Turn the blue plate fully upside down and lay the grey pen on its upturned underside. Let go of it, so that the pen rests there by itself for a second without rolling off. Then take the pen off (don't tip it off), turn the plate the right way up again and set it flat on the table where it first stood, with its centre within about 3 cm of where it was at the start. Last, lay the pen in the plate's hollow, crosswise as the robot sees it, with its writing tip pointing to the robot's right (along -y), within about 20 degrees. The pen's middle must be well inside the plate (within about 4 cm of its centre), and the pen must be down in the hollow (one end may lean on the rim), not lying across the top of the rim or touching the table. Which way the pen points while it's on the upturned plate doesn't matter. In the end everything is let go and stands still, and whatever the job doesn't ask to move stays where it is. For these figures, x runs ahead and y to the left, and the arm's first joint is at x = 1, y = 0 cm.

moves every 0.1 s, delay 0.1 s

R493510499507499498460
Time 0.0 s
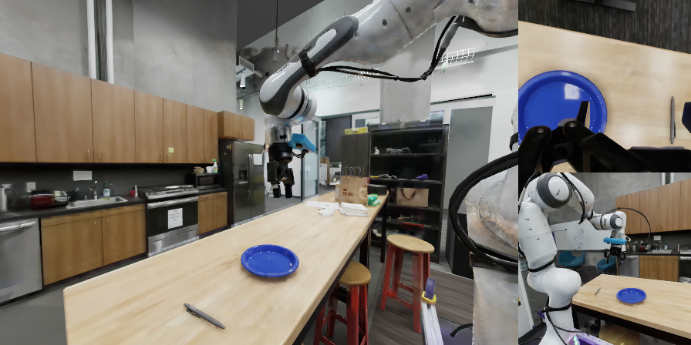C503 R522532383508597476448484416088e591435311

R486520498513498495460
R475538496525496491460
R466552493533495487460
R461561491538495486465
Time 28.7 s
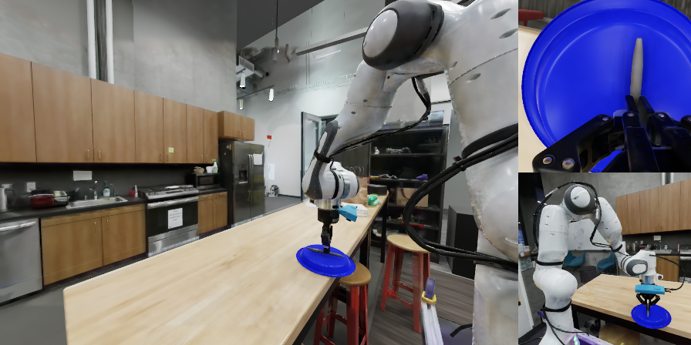C503 R570590419501600498452499413009e579443337

R499505514
R498505514
R498505514
R499505512
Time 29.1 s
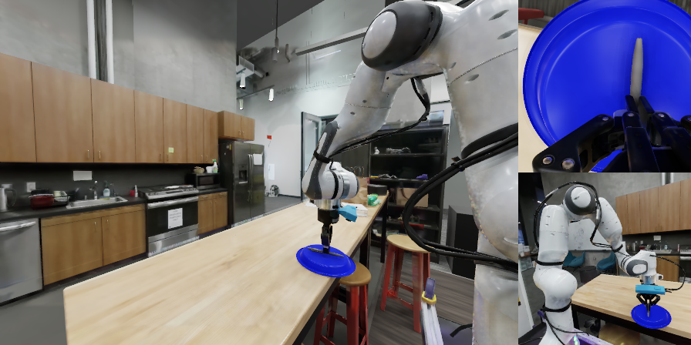C503 R570590420501600499452499412009e578443338

R500505508
R500503504
hold
hold
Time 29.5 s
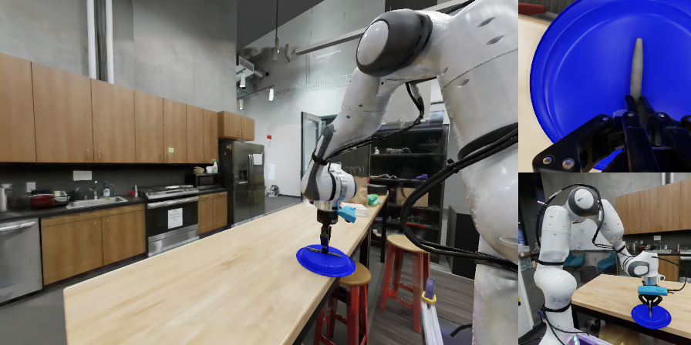C503 R570592422500600500453500412009e577445340

R499498499
R500498498
R500498498
R500498498
R500498498
R500498498
R500498498
R500498498
R500498498
R500498498
R500499498
R500499498
R501500497
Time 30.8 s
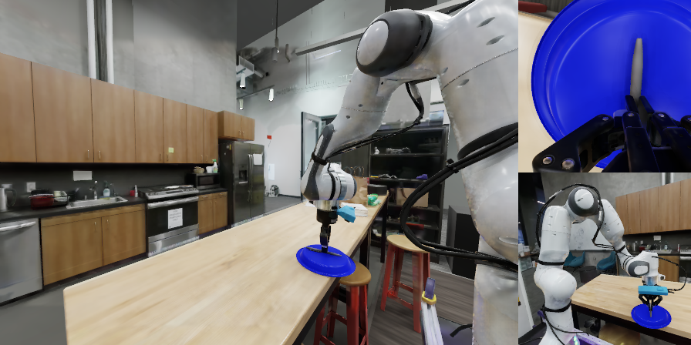C503 R570591423500600500453500412009e577445340

R501500498
hold
hold
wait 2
R500500500500500499522
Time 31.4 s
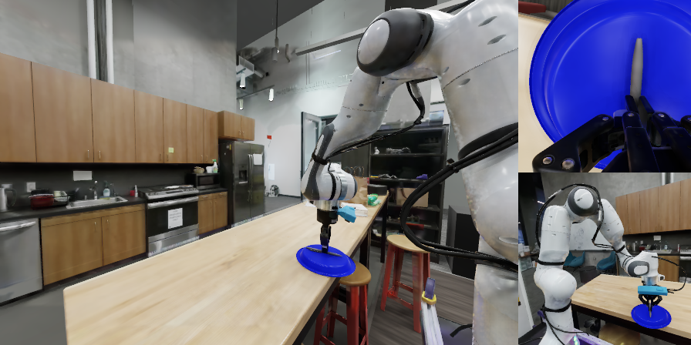C503 R570591422500600500453500412009e577444340

R500500500500500499522
R500500500500500499521
R500500500500500499512
hold
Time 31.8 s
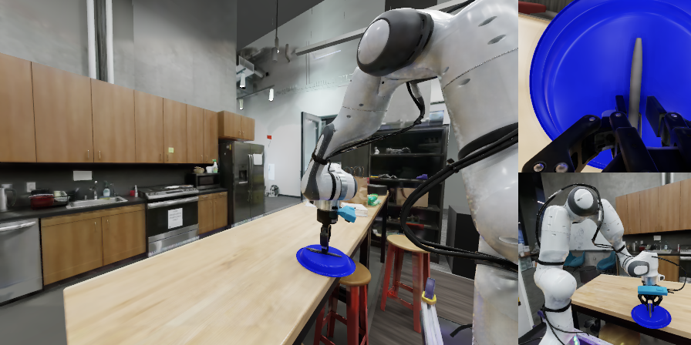C503 R570591422500600500453500412029e577444340

hold
hold
hold
hold
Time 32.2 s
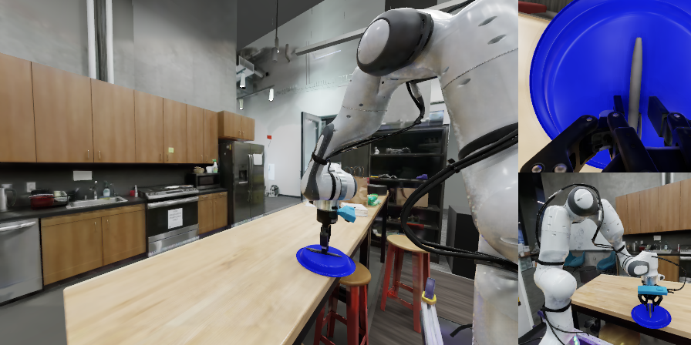C503 R570591422500600500453500412031e577444340

hold
hold
hold
hold
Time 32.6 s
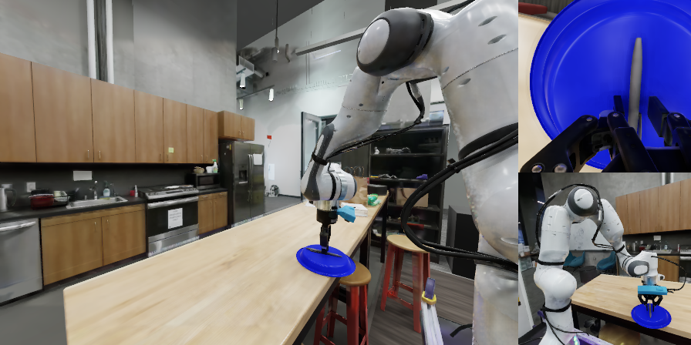C503 R570591422501600500453500412031e577444340

hold
R500492500
R500484500
R500475500
R499469499
R499471499
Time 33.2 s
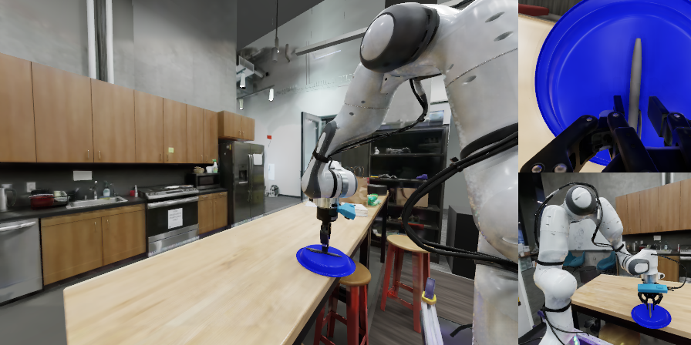C503 R570588422501600500453501412031e579443338

R498476499
R499485498
R499493498
R499498498
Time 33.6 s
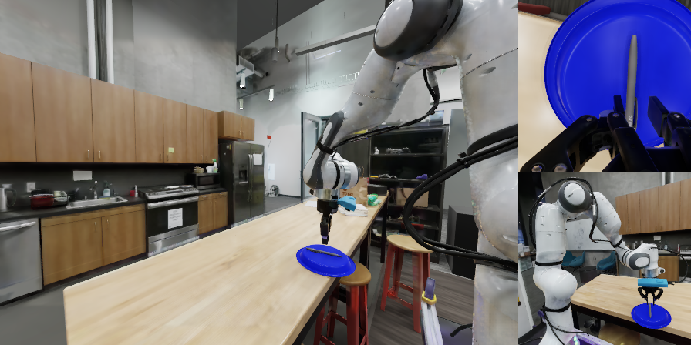C503 R570581423501600501453501412031e582441333

R499500498
R499500498
hold
hold
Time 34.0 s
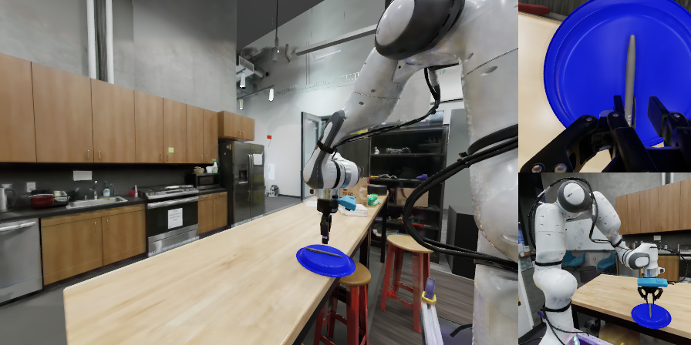C503 R570581422501600500453501412031e582441333

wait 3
R499509500
R498519500500499501500
R498524501
R497528503
R496528506
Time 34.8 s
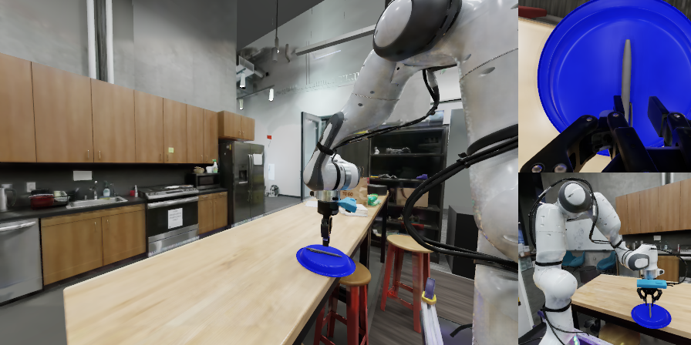C503 R570583421501600499453499412031e581441334

R496525507
R497521507
R498518508
R498514508
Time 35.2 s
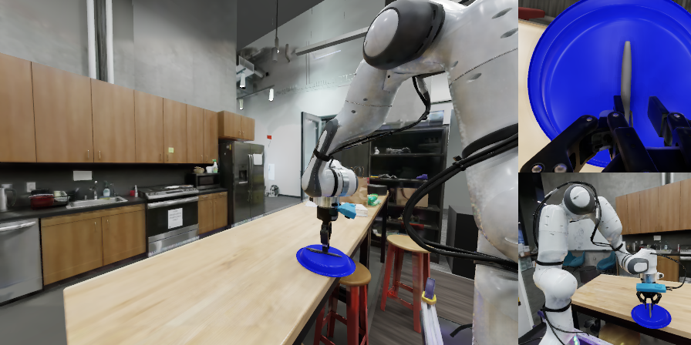C503 R570589420501600498453499412031e579443337

R498512508
R498510509
R498510509
R498509509
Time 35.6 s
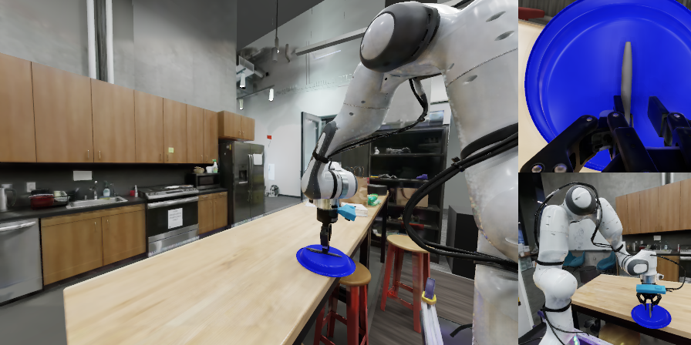C503 R570590420501600498453499412031e578443338

R499509509
R499508509
R499508509
R499507508
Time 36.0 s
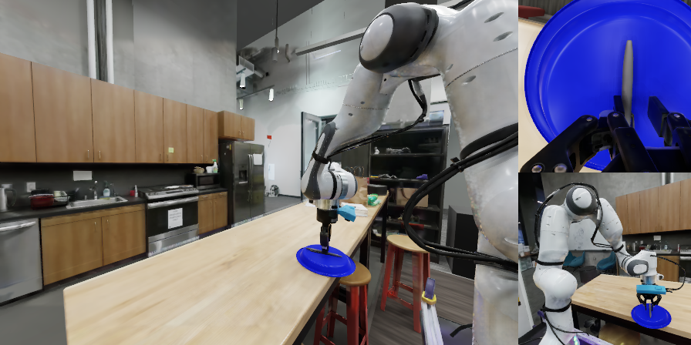C503 R569591420501600499453500412031e578444339

R500505506
R499503505
R499500503
hold
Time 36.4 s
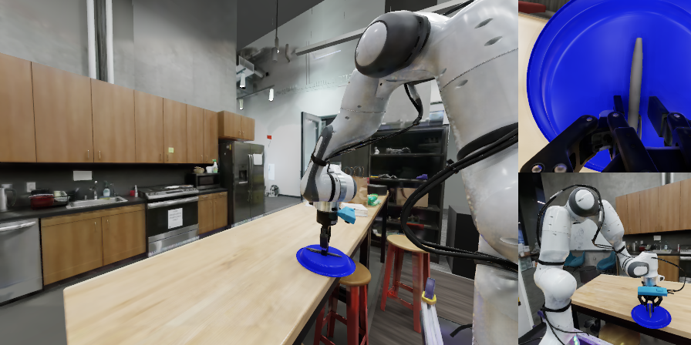C503 R569593422500600500454500411031e577445341

hold
R500498498
R500499498
R500499498
R500499498
R500499498
R500499498
R500499498
R500499498
R500499498
R500499498
R500499498
R500499498
R500499498
R500499498
R500499498
R500499498500500500469
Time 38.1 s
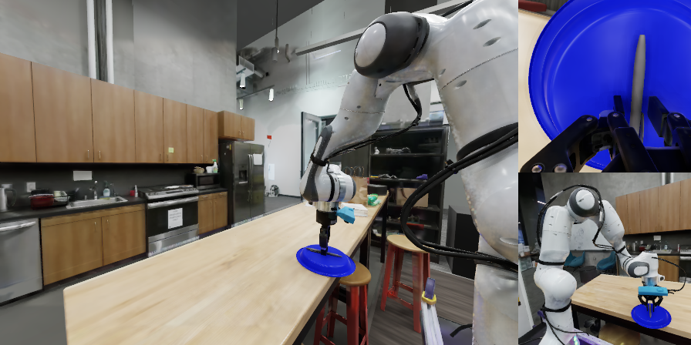C503 R569593423500600500454500411031e577445341

R500499498500500500469
R500499499500500500472
R500500500500500500482
R500500500500500499490
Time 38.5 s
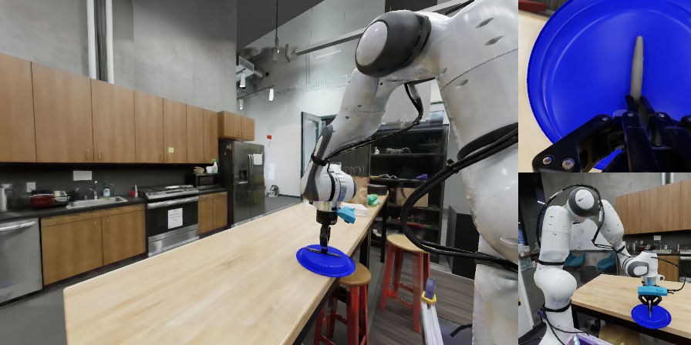C503 R569592422500600500454500411009e577445340

R500501500500500499490
R500501500500500499490
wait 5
R502500501
R501491502
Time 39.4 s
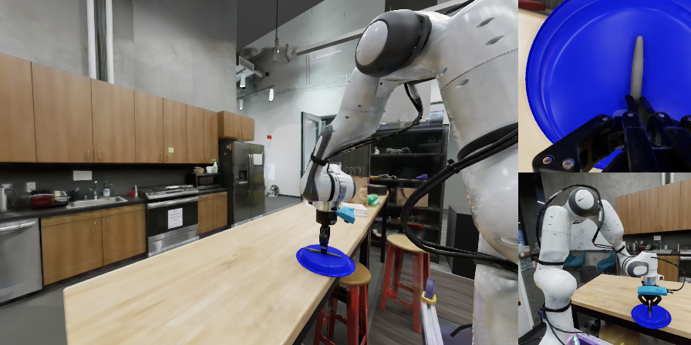C503 R569592422500600500454500411009e577445340

R499482503
R487474516499497500490
R475468528499495501490
R462473546500490501490
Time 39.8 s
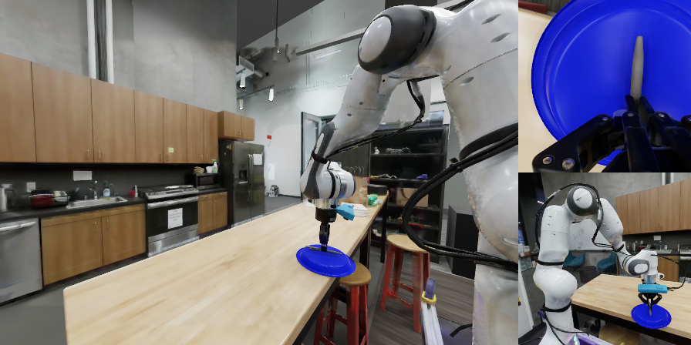C503 R568589423501600500455500410009e577444339

R453482558500487501491
R448494565500483500491
R446506569499481499490
R445519571498480499491
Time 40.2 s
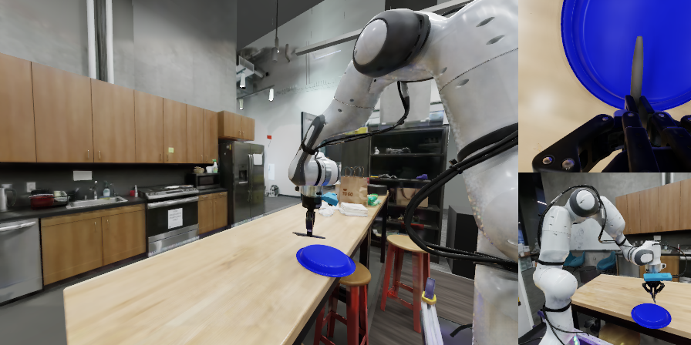C503 R556580437500600501465501406009e574446342

R445527572498481500490
R455536562498485501491
R464541551498489502491
R476541536498493503491
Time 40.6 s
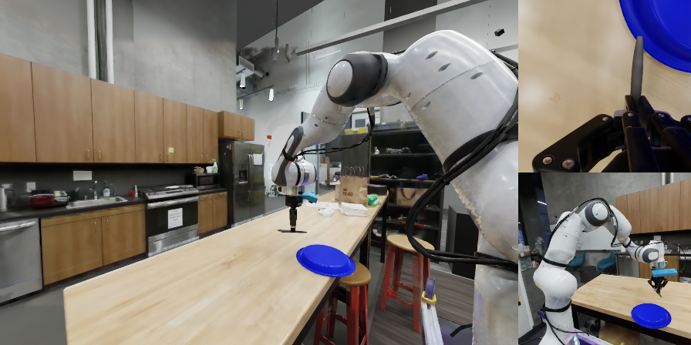C503 R542584453503600502480502402009e565457353

R482538525498495503490
R486530516498496504490
R488523512498497505491
R489516509499498505490
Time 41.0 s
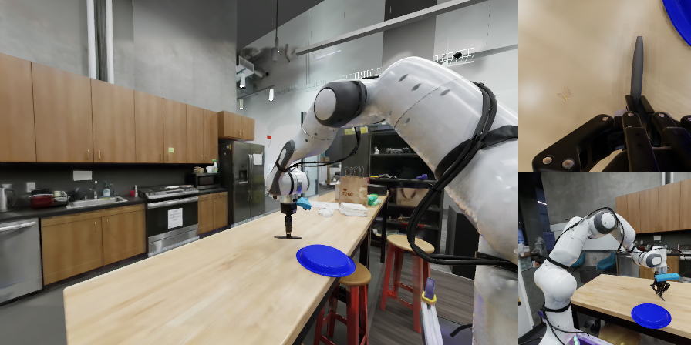C503 R539594459505600501484502401009e561465360

R490513508499498505491
R490510508499498505491
R489509507499498505491
R490508507499498505491
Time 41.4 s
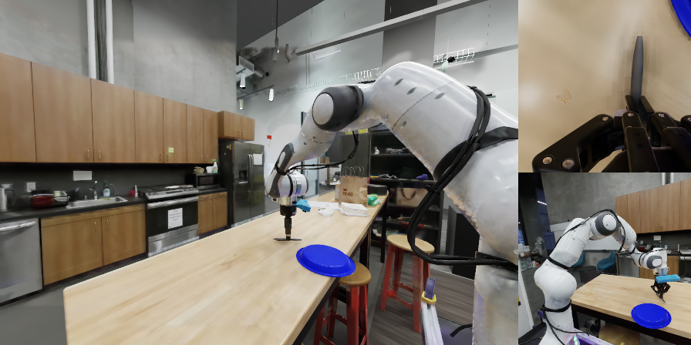C503 R539596459505600500484501401009e561467361

R490508506499498505491
R490508506499498505491
R490507505499498505491
R493507505499498504491
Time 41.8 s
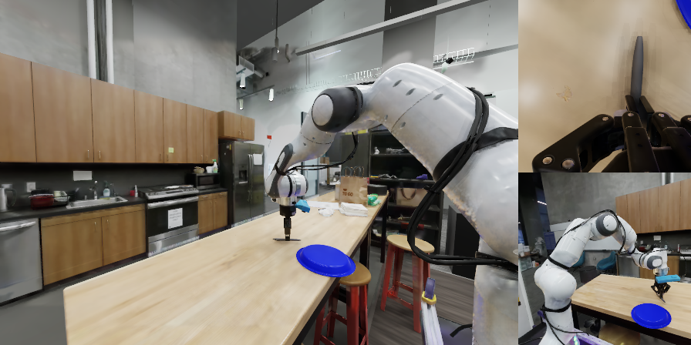C503 R538596460503600500485501401009e561468362

R496505504500499503490
R498502502
R498500501
hold
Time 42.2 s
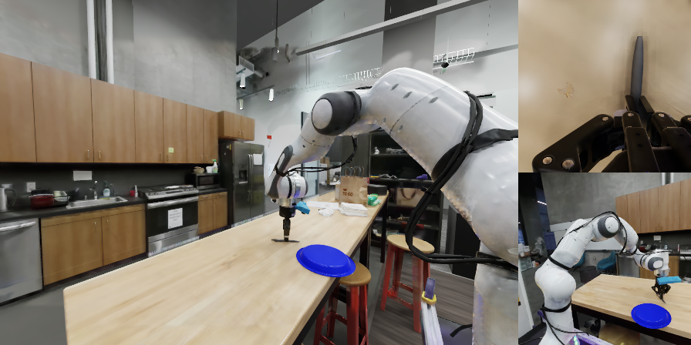C503 R537598461500600499486500401009e561470364

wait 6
R501500498
R501500498
R501500498
R501500498
R501500498
R501500498
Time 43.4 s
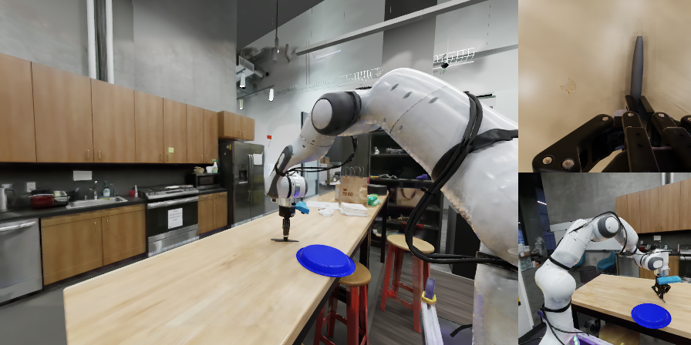C503 R536598461500600500486500401009e561470364

R501499498
R501499498
R500498499
R500498499
R501498499500500500522
R501498499500500500522
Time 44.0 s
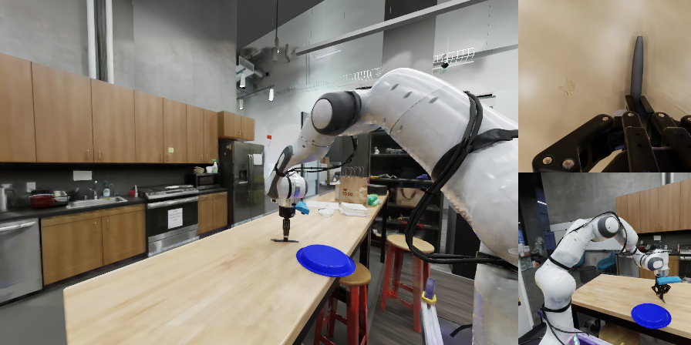C503 R536598461500600500486500401009e561470364

R501499499500500500521
R501499500500500500512
hold
hold
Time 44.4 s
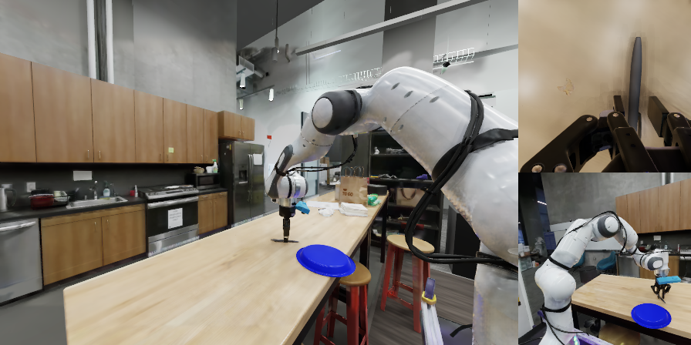C503 R536598461500600500486500401030e561469363

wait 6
R501491500
R502482499499501500500
R510465494496506500500
R519450487493511501500
R534444477488520503500
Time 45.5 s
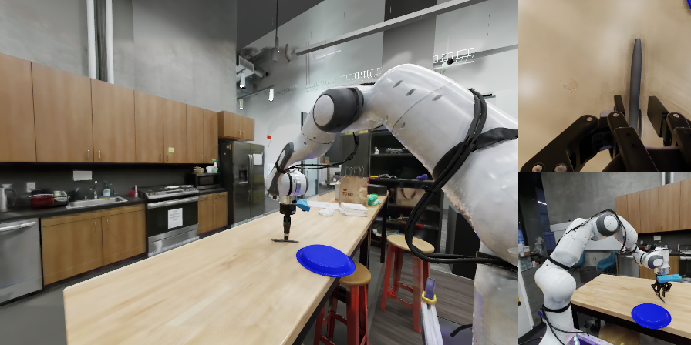C503 R538593461500600499484499401030e562467362

R546444468485528504500
R554455462482533507500
R557466460481535509500
R556477460481535511500
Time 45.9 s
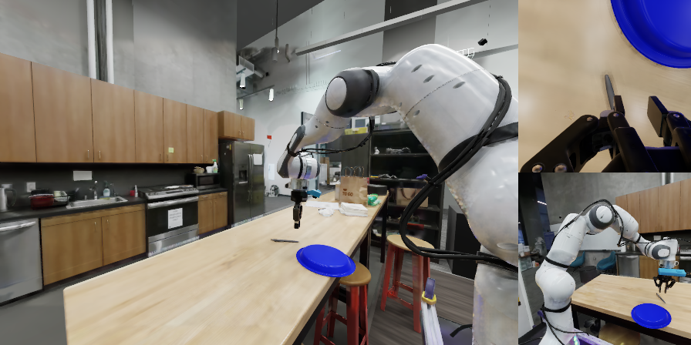C503 R549579456496599489464488407030e568459357

R554484461481535512500
R551490462482535514500
R549492463482534515500
R547494465483533518500
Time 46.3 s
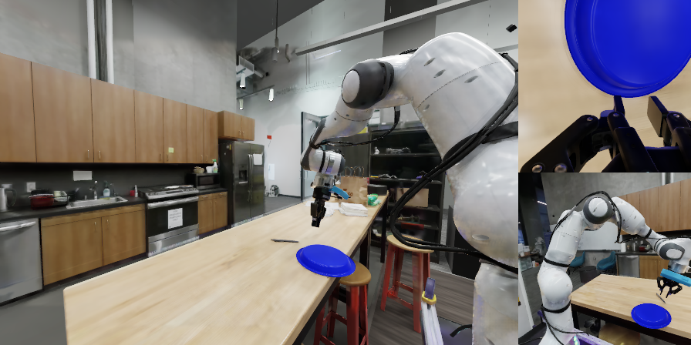C503 R569574444474593475436464432030e579454355

R546496466484533519500
R545499468485532521500
R544501469487531523500
R542506471489530525500
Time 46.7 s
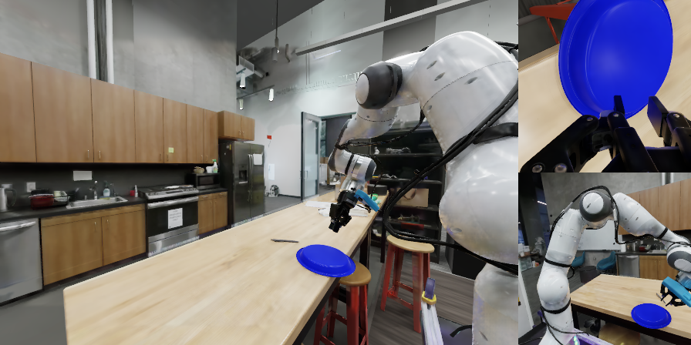C503 R584574434449582475427443463030e589453355

R541512473491528527500
R539524476493526529500
R538534479495524531500
R529543485496519528500
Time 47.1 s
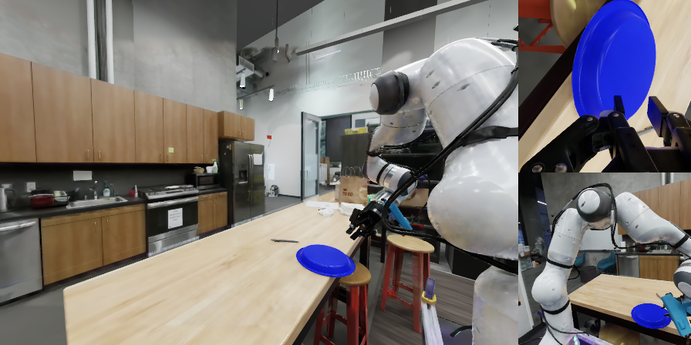C503 R597577425423563489438422490030e600456358

R521549491498513526500
R509543498499507520500
R501535505500502515500
R498521510500499510500
